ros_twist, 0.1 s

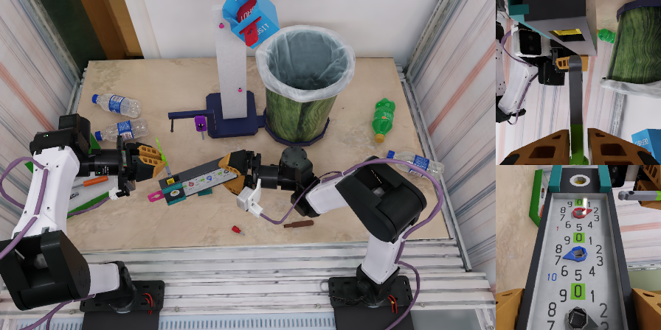R 263 49 165, 16 99 -7, 15 4 99, 68. L 238 185 269, 18 -93 -32, 96 23 -16, 8. Camera -168 -5 967, 49 0 -87, -2 -100 -1

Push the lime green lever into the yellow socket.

right_twist: {linear: {x: 0.000, y: 0.000, z: 0.000}, angular: {x: 0.00, y: 0.00, z: 0.00}}
right_gripper: {position: 0.027}
left_twist: {linear: {x: 0.000, y: 0.000, z: 0.000}, angular: {x: 0.00, y: 0.00, z: 0.00}}
left_gripper: {position: 0.002}
